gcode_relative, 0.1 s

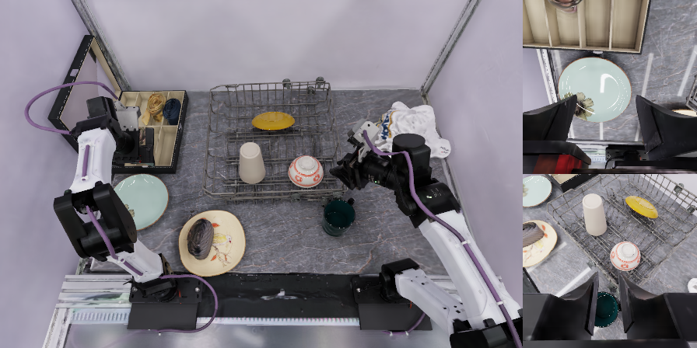R 248 -151 257, 60 70 -38, 75 -66 -1, 28. L 334 406 151, 41 2 -91, 3 -100 -1, 85. Camera -171 9 950, 50 4 -87, 1 -100 -4

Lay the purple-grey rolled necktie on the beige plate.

T1 G91 G1 X0.0 Y0.0 Z0.0 A0.1 B0.1 C-0.1 S28.4
T2 G91 G1 X18.2 Y15.6 Z-2.4 A0.0 B0.0 C0.0 S84.8
